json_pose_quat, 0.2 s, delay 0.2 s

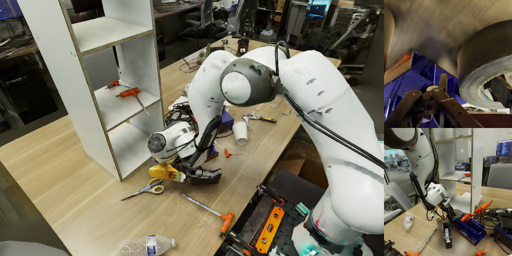R 632 -11 44, 26 -43 -86, 85 52 -1, 56. Camera 99 461 855, 50 -58 -65, -75 -66 0
{"arm": {"position": [0.632, -0.011, 0.044], "rotation": [0.226, 0.469, 0.843, -0.131], "gripper": 0.056}}

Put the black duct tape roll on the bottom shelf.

{"arm": {"position": [0.639, -0.014, 0.035], "rotation": [0.227, 0.471, 0.842, -0.128]}}
